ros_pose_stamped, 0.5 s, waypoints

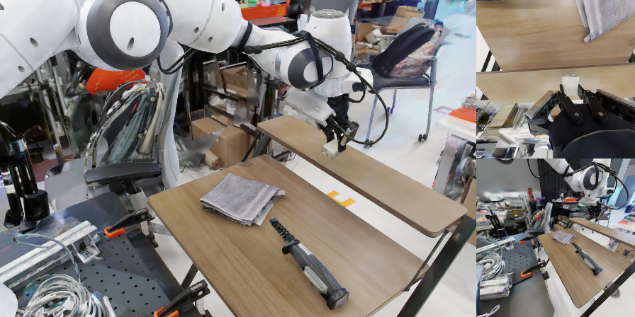R 844 38 194, 24 0 -97, -2 100 0, 38. Camera 160 -554 686, 46 72 -53, 84 -54 0
pose: {position: {x: 0.8436, y: 0.0384, z: 0.1940}, orientation: {x: -0.010, y: 0.993, z: -0.001, w: 0.121}}
gripper: {position: 0.0377}

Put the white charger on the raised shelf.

pose: {position: {x: 0.8634, y: 0.0378, z: 0.1706}, orientation: {x: 0.001, y: 0.993, z: 0.001, w: 0.122}}
gripper: {position: 0.0002}
